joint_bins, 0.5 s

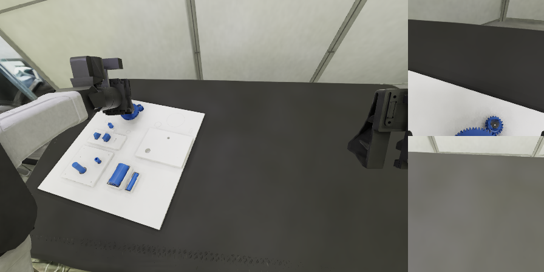R joints 1 71 72 -41 0 0, 338 -246 238, 76 1 -65, 2 -100 0, 73. L joints 6 132 103 -12 1 2, 590 308 56, 75 6 -66, 7 -100 -1, 30. Camera 161 7 526, 57 8 -82, 4 -100 -6

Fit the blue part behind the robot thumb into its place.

128 128 128 128 128 128 253 128 131 132 127 128 127 0
